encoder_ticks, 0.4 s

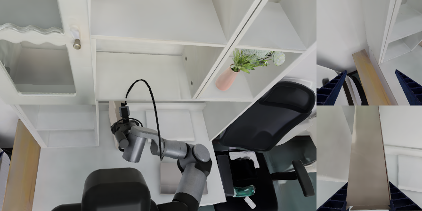R joints -66 -47 44 -125 -39 95 -23, 464 -84 281, 70 11 -70, 16 -99 0, 56. L joints 46 66 59 -121 108 51 119, 340 428 334, 76 -29 -59, -37 -93 -2, 103. Camera 3 3 1257, 48 -24 -84, -12 -97 21
1296,1518,2554,623,1608,3133,1790,56,2566,2799,2715,667,3281,2631,3398,103

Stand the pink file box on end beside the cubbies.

1289,1511,2542,602,1591,3154,1797,16,2566,2799,2715,667,3281,2631,3398,103
